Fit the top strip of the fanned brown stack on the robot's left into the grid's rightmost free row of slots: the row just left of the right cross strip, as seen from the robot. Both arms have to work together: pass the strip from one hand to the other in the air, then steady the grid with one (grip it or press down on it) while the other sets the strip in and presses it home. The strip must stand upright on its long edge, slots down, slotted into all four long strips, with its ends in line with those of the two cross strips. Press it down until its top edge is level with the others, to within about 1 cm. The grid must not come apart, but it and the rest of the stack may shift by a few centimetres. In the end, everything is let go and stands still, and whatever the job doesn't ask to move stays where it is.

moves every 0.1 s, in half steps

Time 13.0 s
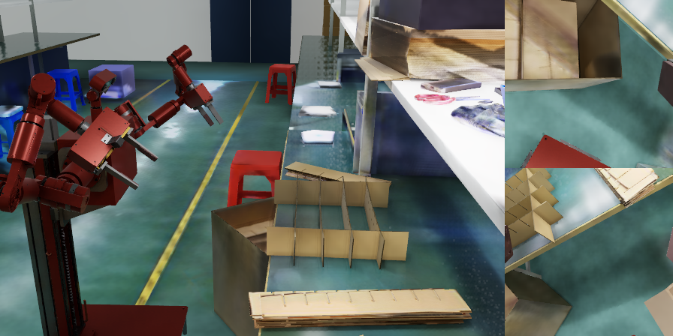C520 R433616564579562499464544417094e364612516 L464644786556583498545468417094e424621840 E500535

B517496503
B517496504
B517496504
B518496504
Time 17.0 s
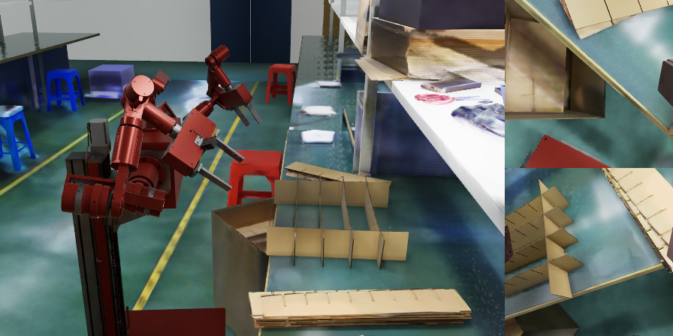C520 R490616561578562505471544415094e424612508 L503644786556583503551468420094e459621836 E500535

B518497503
B518497504
B518497504
B517496504
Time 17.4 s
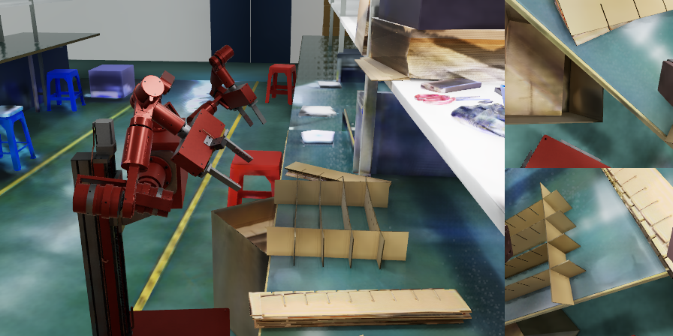C520 R496616561578562506472544415094e430612508 L507644786556583503552468421094e463621835 E500535

B517496504
B513497503
B508498501
hold
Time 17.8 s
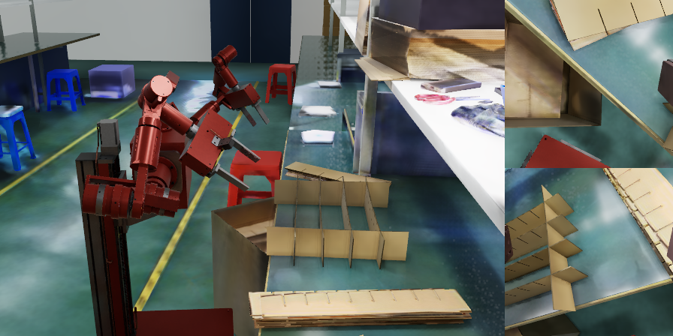C520 R500616561578562506472544414094e435612507 L510644786556583504552468421094e465621835 E500535

hold
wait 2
L504500500496494500500
L508502500490488501500
L518506499478474503495
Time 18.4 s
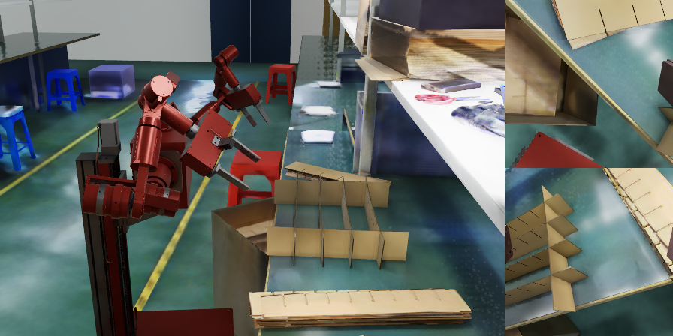C520 R500616561578562506472544414094e435612507 L511645786555584503559464428093e466622835 E500535

L526508497470460502494
L534510498460448504491
L542512496452438503493
L544518496450432505491
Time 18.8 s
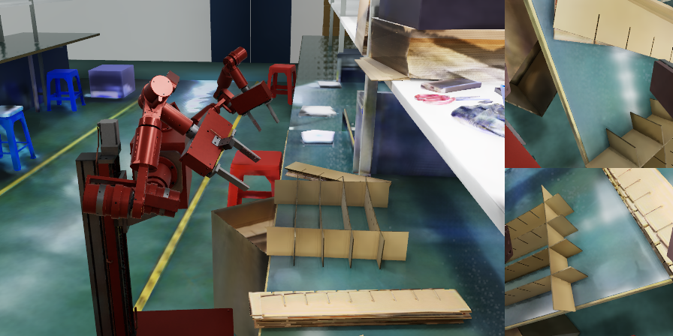C520 R500616561578562506472544414094e435612507 L519647785552585497582449474082e466625836 E500535

L544520496448430507492
L546520497449430509490
L546520497451430511492
L546524497451430513490
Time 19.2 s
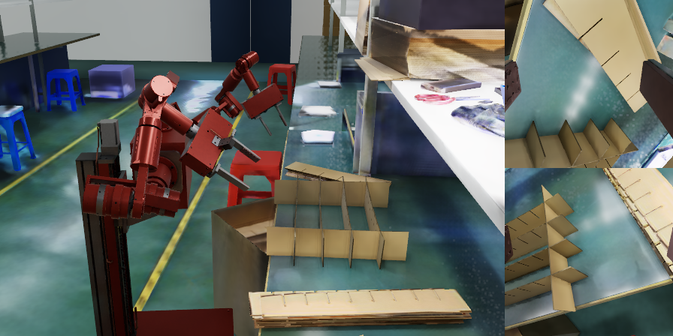C520 R500616561578562506472544414094e435612507 L530652785549587491581459541069e468629835 E500535

L546526497451430513492
L544526496455428516490
L544528496455428518492
L546530495457428518491
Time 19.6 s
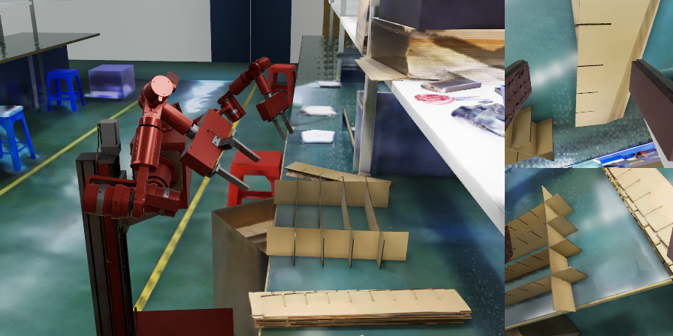C520 R500616562578562506472544414094e435612507 L540658784545588485546491588056e471632833 E500535

L546532497457426520492
L546534497459426520490
L546534497461426522492
L546536495461426522490
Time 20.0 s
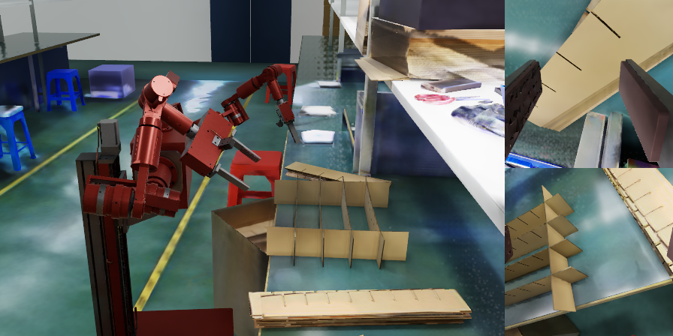C520 R500616562578562506472544414094e435612507 L550665783540590481488526596043e476635829 E500535

L544538495463426522492
L544540497465426524490
L546540495464426526492
L536540496473444520494
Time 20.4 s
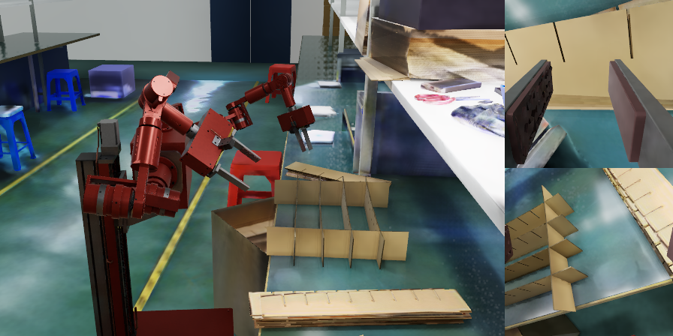C520 R500616562578562506472544414094e435612507 L560674783535591477435541564032e481637824 E500535

L524542497483462513495
L510532497492482506500
L502520498
L500510500
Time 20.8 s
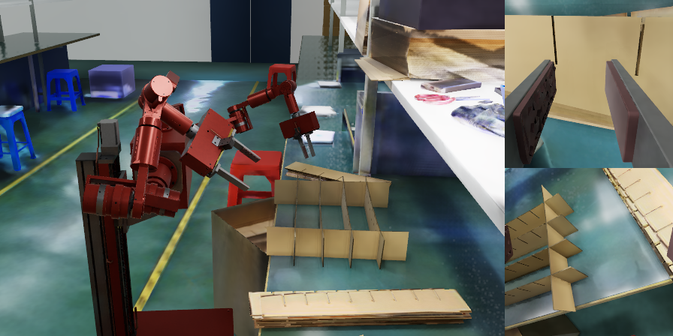C520 R500616561578562506472544414094e435612507 L562680782534591476426542553029e482640823 E500535

hold
hold
hold
L502510500
L502520500
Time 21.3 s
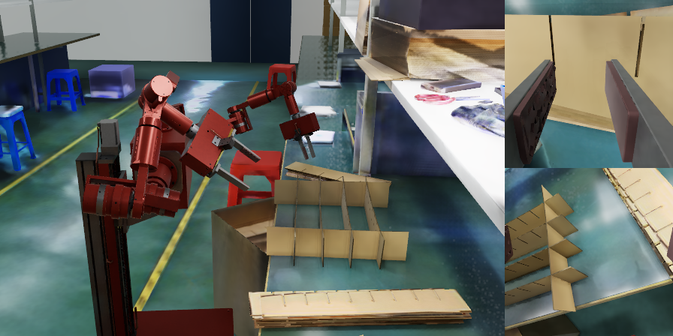C520 R500616561578562506472544414094e435612507 L563682782534591476426542553029e481642824 E500535

L502536502
L504552504
L502548504
L500538502
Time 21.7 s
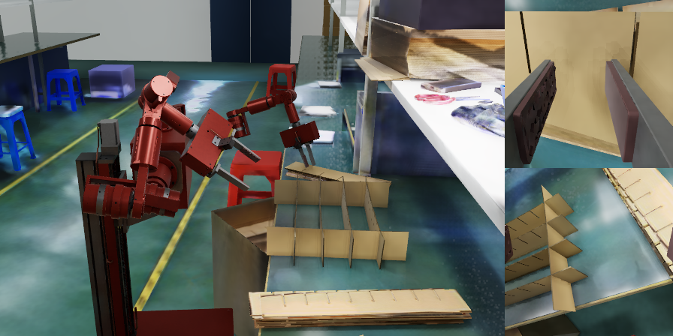C520 R500616561578562506472544414094e435612507 L563691783534591476426542553029e480647825 E500535

L500524502
L500514502
L492506506
L485500511
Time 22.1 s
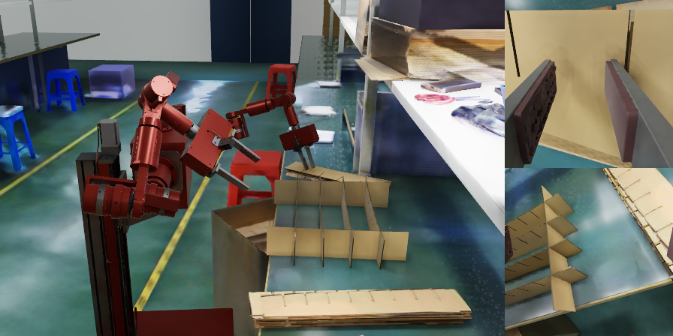C520 R500616561578562506472544414094e435612507 L563693783535590475427543553028e479648826 E500535

L479500517
L473500519
L473500521
L473500521
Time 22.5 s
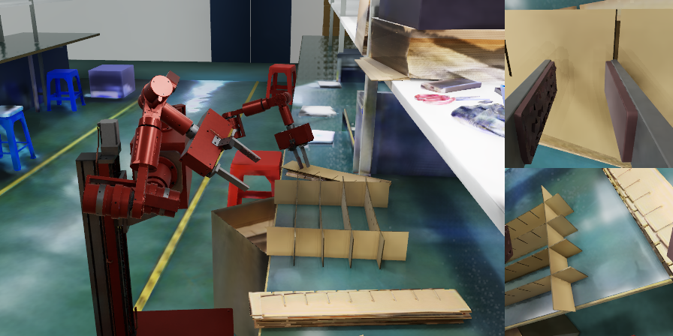C520 R500616561578562506472544414094e435612507 L557694787535591476427542553028e474650831 E500535

L473498521
L473498521
L477486517
L481474515498500500500
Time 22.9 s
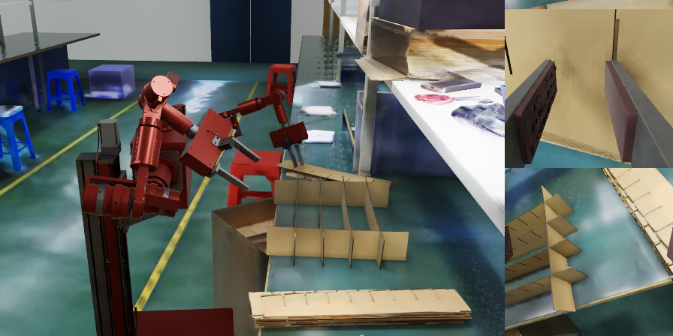C520 R500616561578562506472544414094e435612507 L552692791534591476426542553028e468651835 E500535

L471480524487506485500
L460490538477510473500
L451498551472510468500
L449500551468512466500
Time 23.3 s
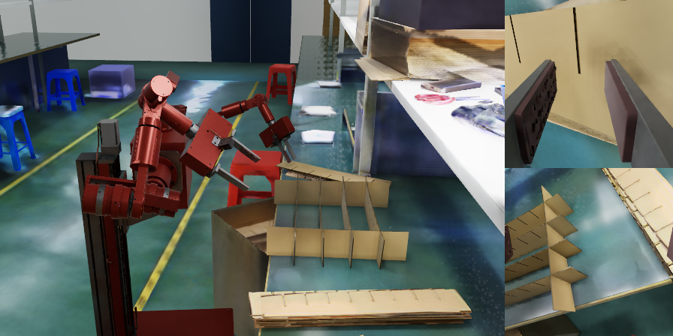C520 R500616561578562506472544414094e435611507 L543689799549576457443565550028e447658846 E500535

L451504549472510468500
L453502546473508472500
L460504536477506479500
L470506528481506483500
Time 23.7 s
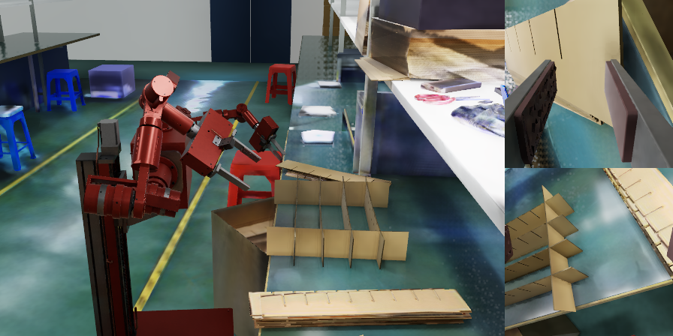C520 R500616562578562506472544414094e436611507 L534689808560555441462584540028e423661850 E500535

L481504519489504489500
L487502511492500496500
L494502504
hold
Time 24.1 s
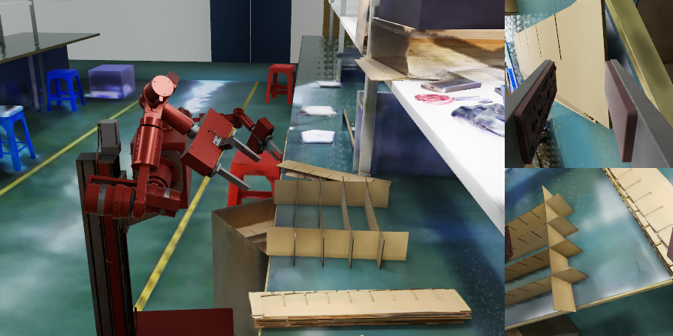C520 R500616562578562506472544414094e436611507 L532689810561550438466587536028e419662850 E500535

hold
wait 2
L502506498
L504516498
L506522494
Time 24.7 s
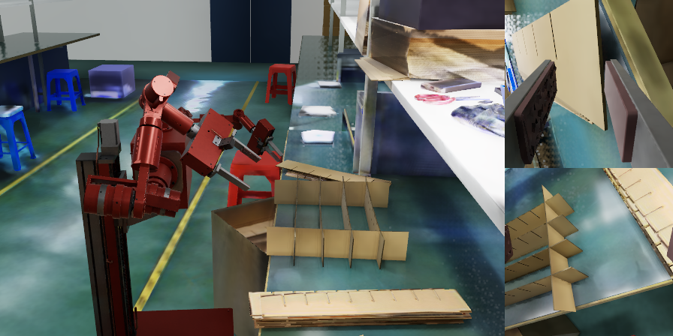C520 R500616562578562506472544414094e436611507 L532691810561550438466587536028e419663850 E500535

L511524489500502500500
L515518485
L517514483
L517510483
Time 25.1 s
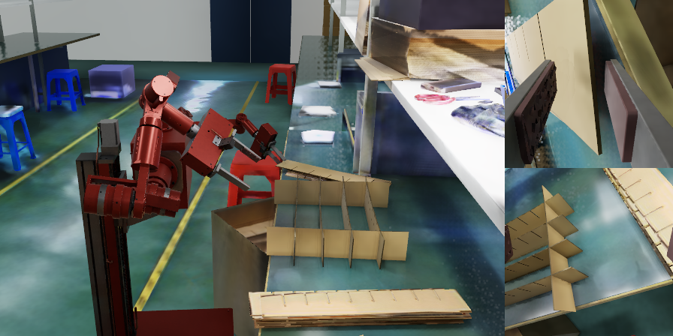C520 R500616562578562506472544414094e436611507 L536695807561550438466587536028e422665849 E500535

L517506483
L509490490496500498495
L502476496492500496495
L500468500485500487491
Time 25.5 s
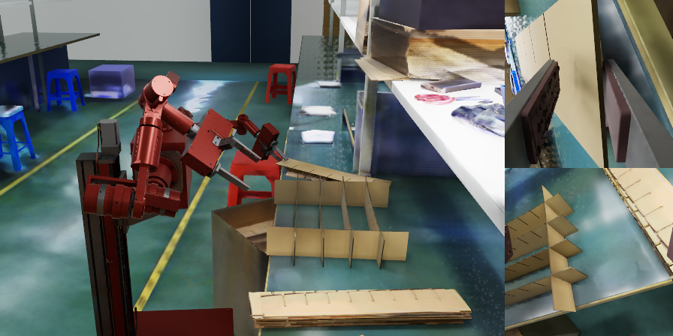C520 R500616562578562506472544414094e435611507 L538692805562544435470590533022e423667848 E500535

L498466502479500481492
L498470500475498483490
L500468500475498483492
L500470500477500483494
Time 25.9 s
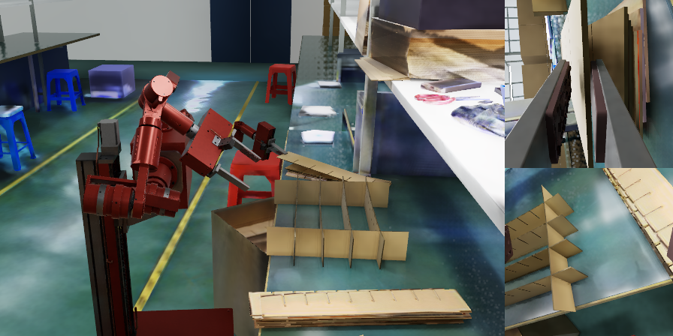C520 R500616561578562506472544414094e435611507 L538685805568523430484597516009e420673847 E500535

L500470498479500483495
L500472498487500489494
L502472498492500496500
L502468500491500489500
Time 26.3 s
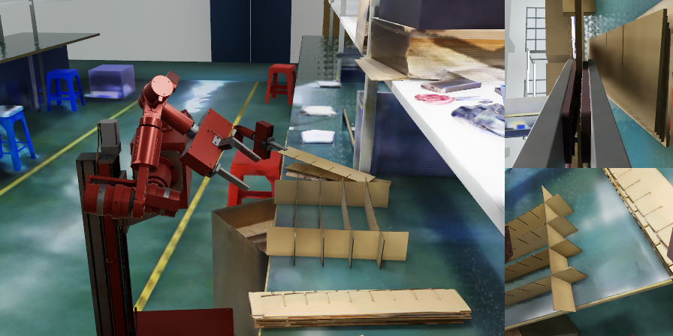C520 R500616561578562506472544414094e435611507 L538679805569510428492599507002e419677845 E500535

L500464500487500483500
L498476498489500487500
L500486498494500492499
L500494500
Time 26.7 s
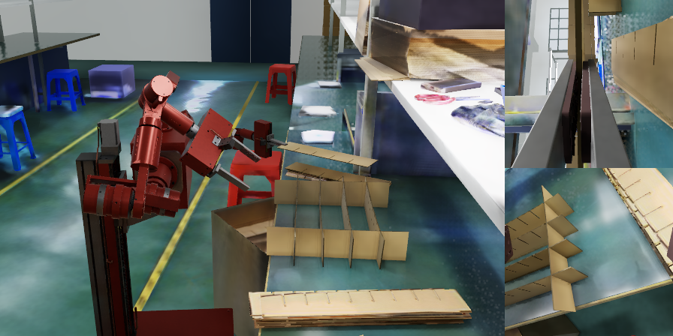C520 R500616561578562506472544414094e435611507 L538674805569500428501600501002e419681843 E500535

hold
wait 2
R502500504500502502500 L500492494
R504502508500504502500 L499484488
R507506520502508506500 L496468472502504496499
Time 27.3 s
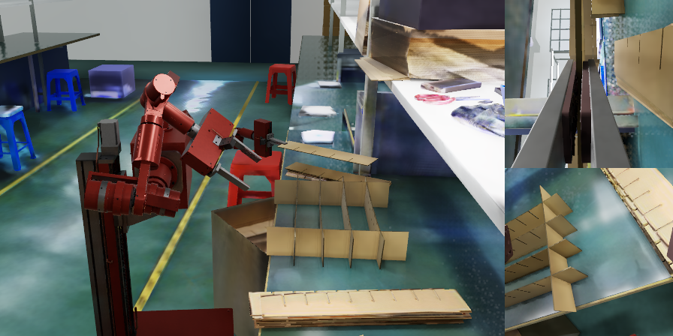C520 R501616563577563504469543415094e437608509 L537671802569500427502600501002e419681843 E500535

R508510531503512510500 L494456458502508494499
R512514541501516514500 L491448439506510492499
R513516547501518516500 L490446425511512489499
R513518549501520516500e523426553 L489452415515514485499
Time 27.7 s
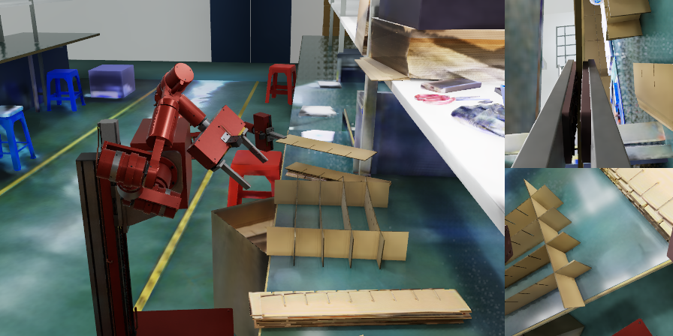C520 R503620572570571496453541422094e442596517 L535661788562499422509599506002e422679844 E500535

R513518551503520516500e525428559 L487458407517514481499
R513516551503520516500 L488470399519516477499
R515516551501520516500 L488480395523518475499
R515518553501520516500 L486486393526520471499
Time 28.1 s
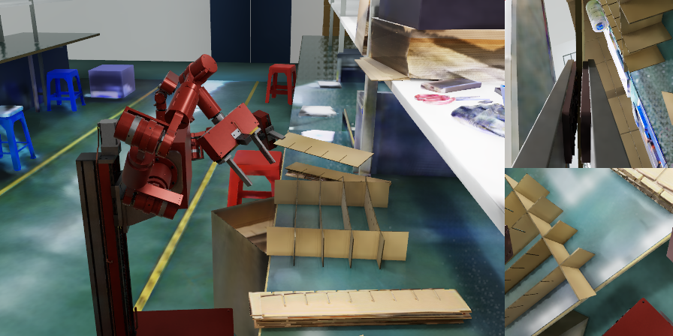C520 R506624583559579487437537432094e450583531 L532655766552503415528594520002e431679843 E500535

R513518553503520516500 L486490391526520469499
R513518551503520516500 L486492389526520469499
R515518551503520516500 L486492389524520467499
R513518551503520518500 L486494389522518465499
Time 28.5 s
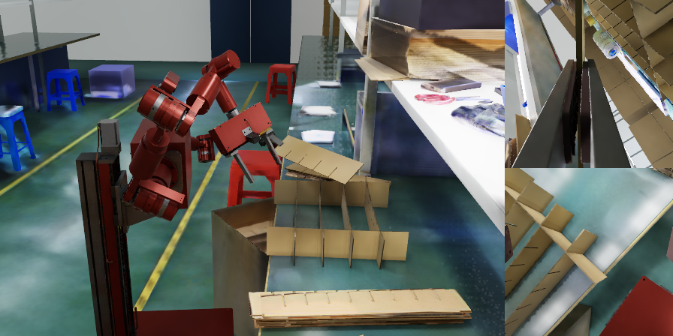C520 R510627594547587482423530444094e459576546 L529654742540509409553579531002e445680838 E500535

R513518551503520518500 L484494389522518463499
R513518551503520516500 L484496389520520461499
R513518553503522516500 L486496389518520461499
R513518553503522516500 L486496389516520461499
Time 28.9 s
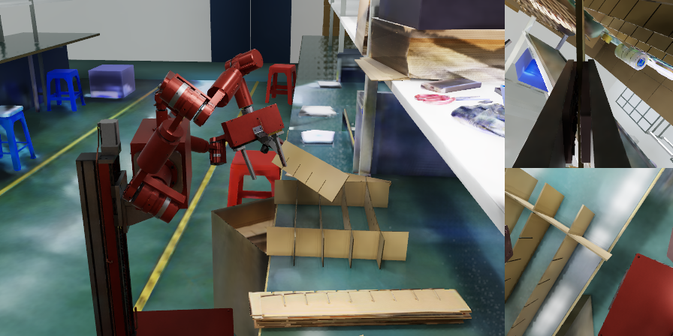C520 R513631606532592478411521459094e469574561 L526654717530513405577555532002e461680829 E500535

R513518551501520516500 L484496389514520459499
R513518551503520516500 L484498387514518459499
R513518553503520518500 L484498387516520457499
R511518549503518516500 L486496397514518461499
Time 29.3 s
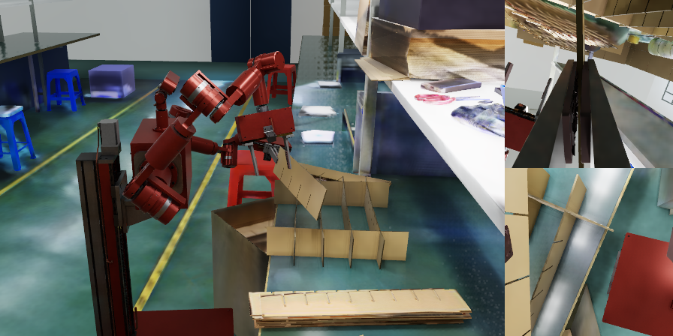C520 R516635617516596477404510474094e478576576 L523654693520516403594524524002e476678816 E500535

R509518547503518514500 L487496405512516465499
R510512537501516512500 L488498423512514471499
R508510531501512510500 L489498439509510478499
R503508520502508506500 L494498460505506486499
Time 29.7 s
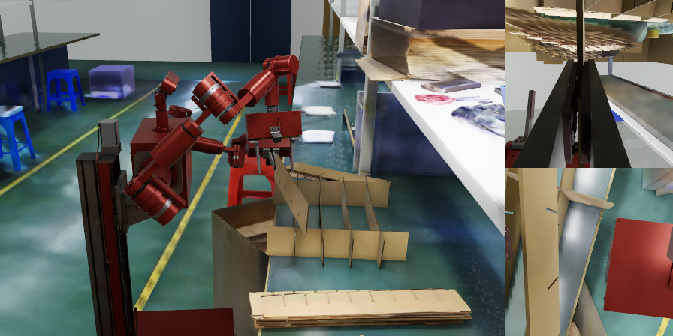C520 R518638624506597477401502484094e483580586 L521654678515520403599503516002e485674805 E500535

R501504510500504504500 L497498476502504492499
R502500504 L499500490
hold
hold
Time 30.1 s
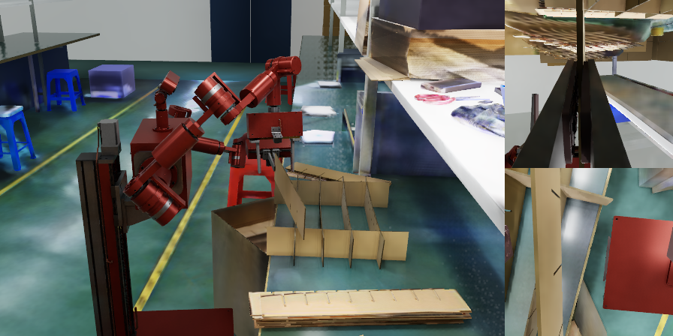C520 R518638625504597477401501486094e484581588 L520654676514520403599500515002e487674803 E500535

hold
R508506502500500500490
R516512503500500500490
R526524501500500500470
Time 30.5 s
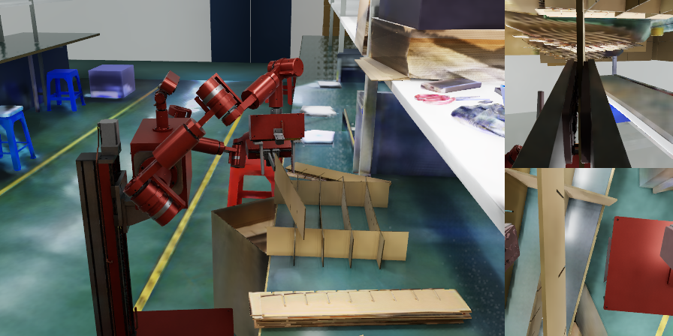C520 R520640625504597477401500486077e485582589 L520654676514520403599500515002e487674803 E500535

R536536504498500502472
R534540504498500502463
R528540504500500500471
R518530501500500500476
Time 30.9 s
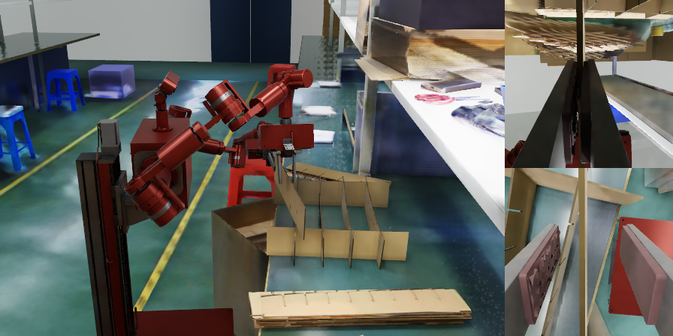C520 R527648626503597476401500486030e489587590 L520654676514520403599500515002e487674803 E500535

R508520500500500500485
R502510500500500500474
R500502500500500500478
R500500500500500500494
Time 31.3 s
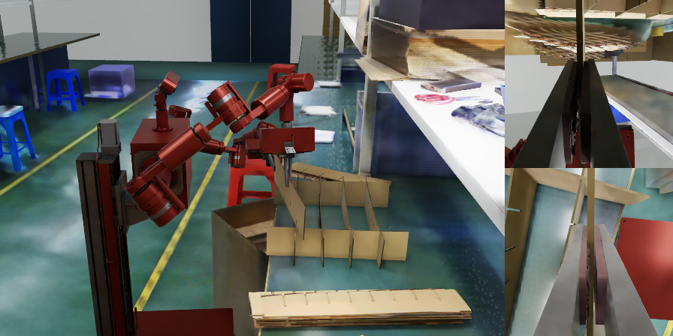C520 R527650626503597476401500485002e490588590 L520654676514520403599500515002e487674803 E500535

hold
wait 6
L500500502500500500522
L500498502500500500522
L497498522500500500521
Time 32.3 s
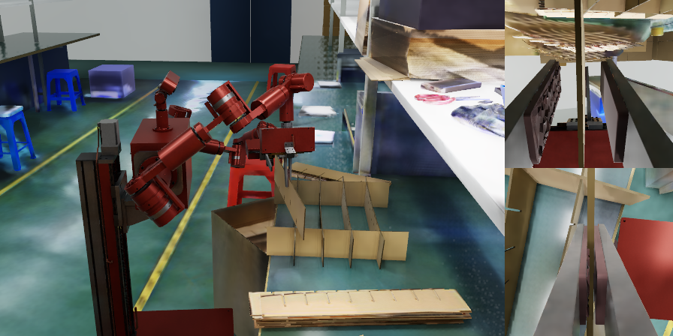C520 R527650626503597476401500485002e490588590 L520654677514520403599500515027e486674804 E500535

L494498542500500500511
R506498500500496500499 L504508536508504500509
R510500499500492500499 L515514525514506501506
R518500497500482500499 L528522502524510501500
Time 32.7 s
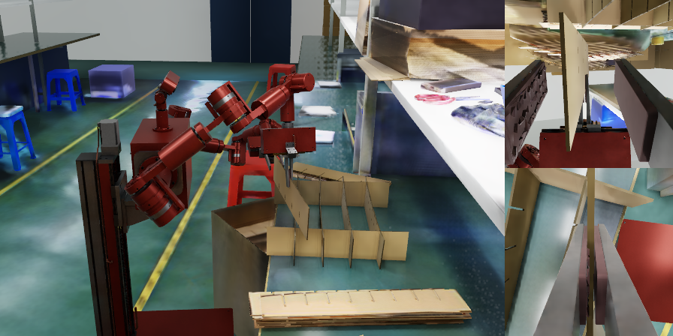C520 R529650626504597476402499480002e490588590 L523656683511528405599499511039e487671805 E500535

R526500497500474500499 L537532484532514500500
R536502496500466498499 L539532478534516500500
R544502495500458498499 L541532478534516502500
R548502495500454500499 L541532478534514500500
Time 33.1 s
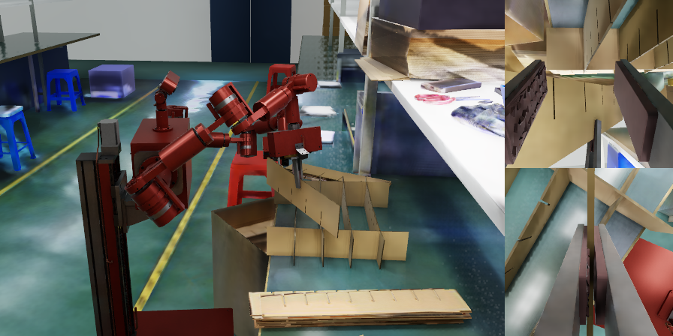C520 R538651625512597478412500452002e491589589 L532664679501552415600498500039e496656792 E500535

R548502495500454500499 L539530478534514500500
R548502495500454498499 L533526480528514502500
R548502495500454498499 L525520481524512501500
R548502493500454498499 L517512487516506501500
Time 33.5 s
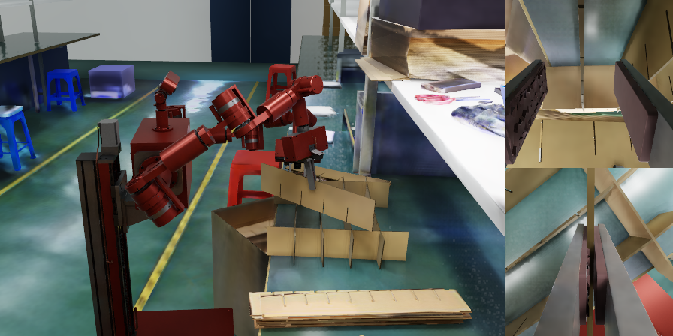C520 R548651624520597484436501423002e493590586 L539670675493568427600499490039e500644775 E500535

R548502493500454498499 L508506492508504500500
R548502495500454500499 L504504498
R548504495500454500499
R544504494500458498499
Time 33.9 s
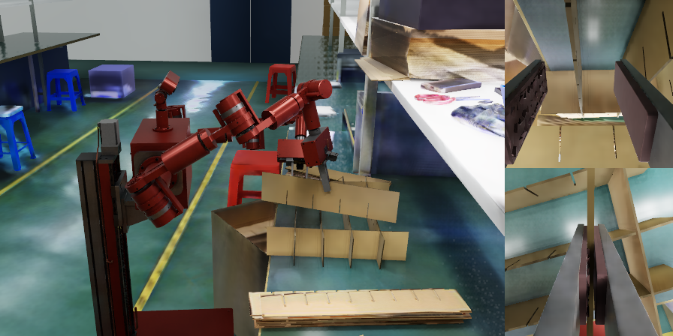C520 R559652622525596492467501406002e495593582 L541671674493570429599500489039e500642771 E500535

R542502496500462498499
R534502496500470500499
R526502497500476500499
R516500499500484500499
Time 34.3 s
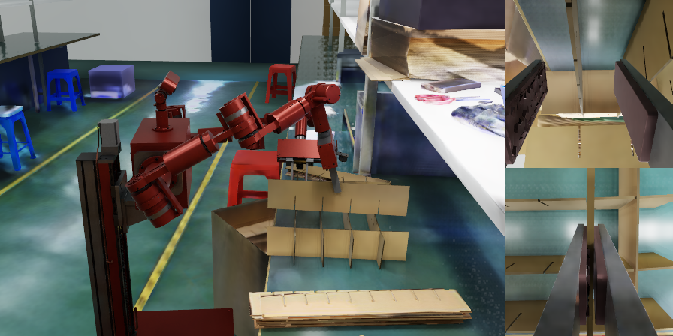C520 R566653622527596497488501401002e497595581 L541671674492570429599500489039e500642771 E500535

R510500499500492500499
R504500500
hold
hold
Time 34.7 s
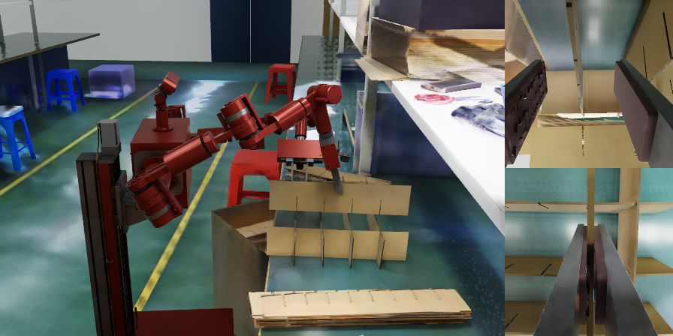C520 R567653621527596498491501400002e497596581 L541671674492570429599500489039e500642771 E500535

hold
R500502500 L498506500
R498506502 L496514498
R498510502 L494522496502500500489
R498514502500498498499 L494528496502500498489
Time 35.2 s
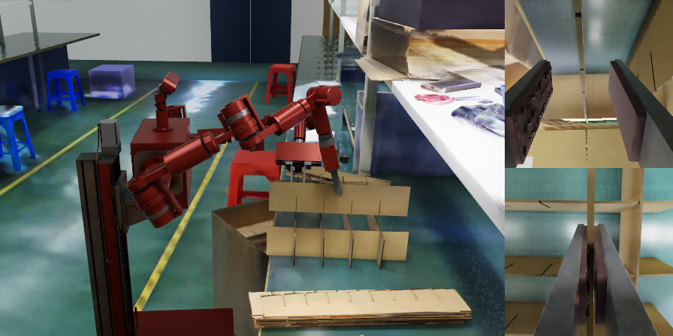C520 R566654622528596498491501400002e497596580 L539674673492570429599499488032e500644771 E500535

R498514502 L494530496500500498488
R498512500 L496528496500498500491
R498510500 L498522496500498502491
R498508502 L500516496500500500493
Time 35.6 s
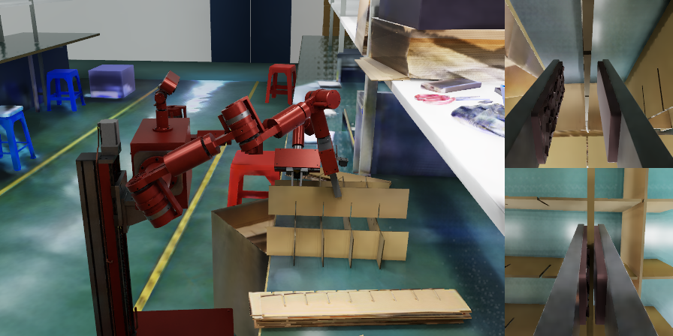C520 R566657622528596498492501400002e497597578 L538680672493570429599500489018e500648772 E500535

R500504502 L500508498500500500481
R500502500 L500502500500500500483
hold
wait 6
R500506500498500500505
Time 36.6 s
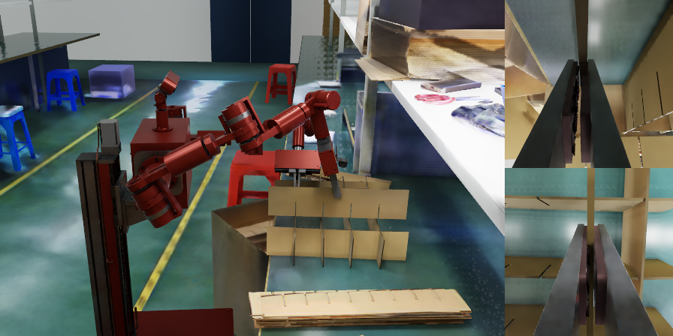C520 R566657622528596498492501400002e498597578 L538680672493570429599500489002e500648772 E500535

R498512500
R498518498
R500524498
R500530498
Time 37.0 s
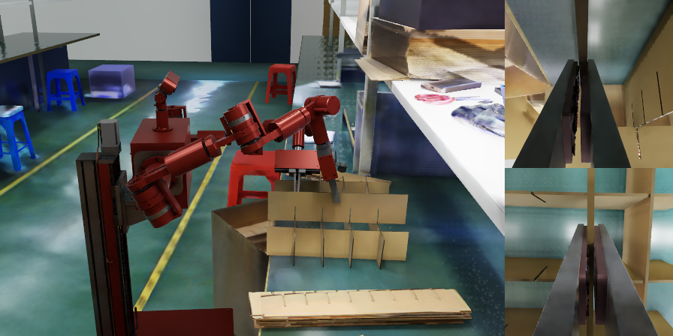C520 R565662622528596498492500400002e499599576 L538680672493570429599500489002e500648772 E500535

R500536498
R500542500
R500544500
R500544498
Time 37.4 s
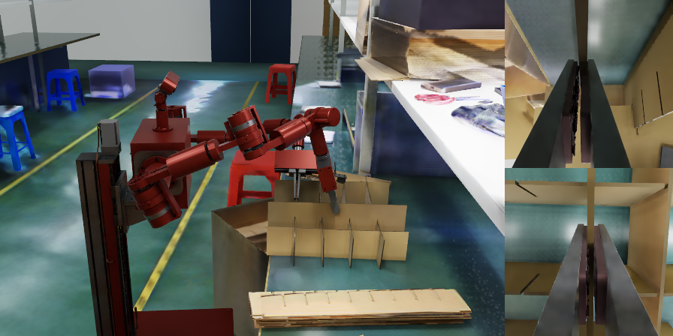C520 R565671622528596498492500400002e500602574 L538680672493570429599500489002e500648772 E500535

R500546498
R500544498
R500542500
R500538500
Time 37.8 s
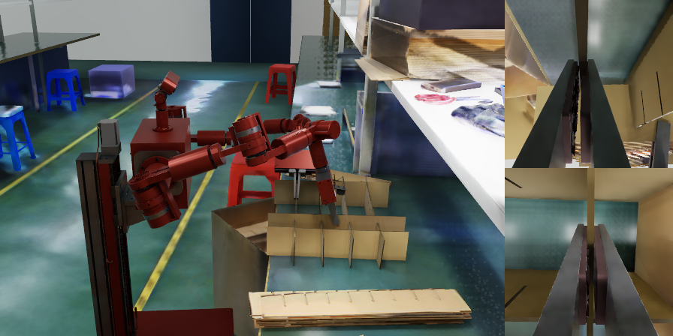C520 R566681622528596498492500400002e502606572 L538680672493570429599500489002e500648772 E500535

R500532498
R500524498
R500518500
R500510500
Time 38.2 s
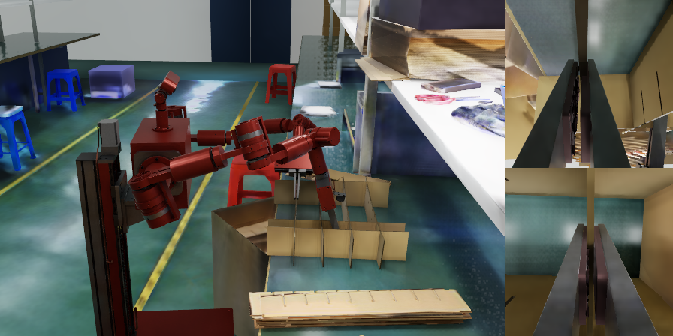C520 R566685622528596498492500400002e503608571 L538680672493570429599500489002e500648772 E500535

hold
hold
hold
R500500500498502500521 L500498500500500500521
R500500500498502500521 L500498500500500500521
